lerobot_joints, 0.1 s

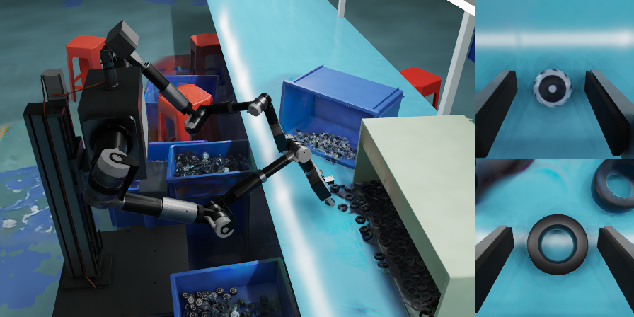R joints 151 -100 -103 -52 -1 82 16, 747 -135 21, 53 1 -85, 1 -100 0, 49. L joints -130 -95 135 -84 -11 102 -46, 648 173 20, 34 0 -94, 0 -100 -1, 39. Camera 212 -1491 1172, 11 82 -56, 99 -14 0
{"right_j1.pos": 151.5, "right_j2.pos": -99.8, "right_j3.pos": -103.4, "right_j4.pos": -51.6, "right_j5.pos": -1.5, "right_j6.pos": 82.3, "right_j7.pos": 16.4, "right_grip.pos": 59, "left_j1.pos": -130.4, "left_j2.pos": -94.7, "left_j3.pos": 135.2, "left_j4.pos": -83.5, "left_j5.pos": -11.5, "left_j6.pos": 101.6, "left_j7.pos": -46.2, "left_grip.pos": 48}

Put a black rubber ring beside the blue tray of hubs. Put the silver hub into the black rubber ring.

{"right_j1.pos": 151.2, "right_j2.pos": -99.7, "right_j3.pos": -103.5, "right_j4.pos": -51.5, "right_j5.pos": -1.4, "right_j6.pos": 82.1, "right_j7.pos": 16.3, "right_grip.pos": 58, "left_j1.pos": -130.6, "left_j2.pos": -94.3, "left_j3.pos": 135.6, "left_j4.pos": -83.5, "left_j5.pos": -12.0, "left_j6.pos": 101.3, "left_j7.pos": -46.8, "left_grip.pos": 45}
